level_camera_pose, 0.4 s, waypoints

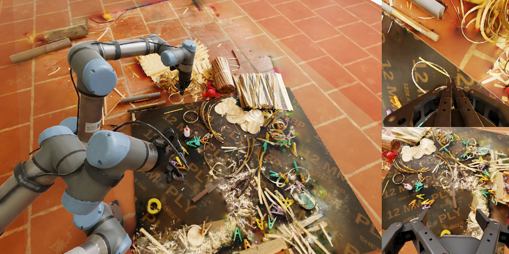R -42 622 236, 42 88 23, 46 1 -89, 88. L -56 936 821, -16 97 -18, 66 25 71, 2. Camera 1051, 0 85 52, 100 0 0
R490655309542588523546501411088 L486734455484597482566525571002

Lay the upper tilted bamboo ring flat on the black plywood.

L470751438488596475554528579000
